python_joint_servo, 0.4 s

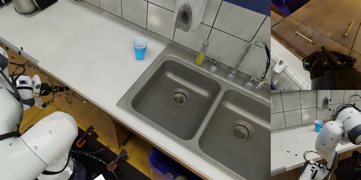R joints 84 65 -15 -100 -59 128 110, 354 431 68, 76 -38 -53, 0 81 -58, 0. Camera 14 -319 1098, 46 32 -83, 58 -82 0
arm.servo_j([1.474, 1.137, -0.267, -1.738, -1.033, 2.240, 1.913])
arm.gripper.move(0.000)

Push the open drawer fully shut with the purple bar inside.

arm.servo_j([1.451, 1.154, -0.261, -1.710, -1.030, 2.241, 1.890])
